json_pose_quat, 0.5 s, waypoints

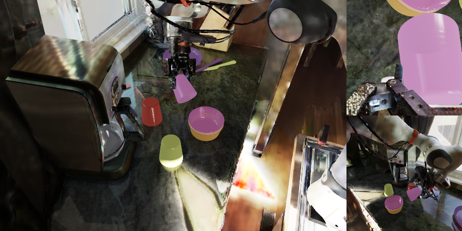R 559 -137 102, -24 49 -83, 43 83 37, 65. Camera 279 547 684, 29 -65 -70, -91 -41 0
{"arm": {"position": [0.559, -0.137, 0.102], "rotation": [0.174, -0.185, -0.940, -0.229], "gripper": 0.065}}

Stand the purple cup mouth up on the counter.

{"arm": {"position": [0.540, -0.181, 0.076], "rotation": [0.348, -0.339, -0.839, -0.246], "gripper": 0.025}}
